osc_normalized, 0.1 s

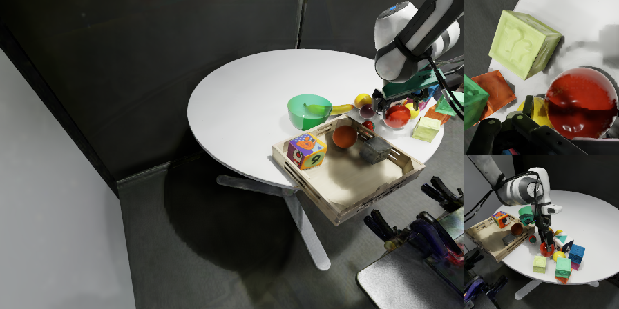R 504 -217 48, -23 -33 -92, 50 77 -40, 88. Camera 145 538 554, 66 -25 -71, -42 -90 -8

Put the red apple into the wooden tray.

[-0.003, -0.007, -0.015, -0.003, -0.004, 0.005, -1.00]
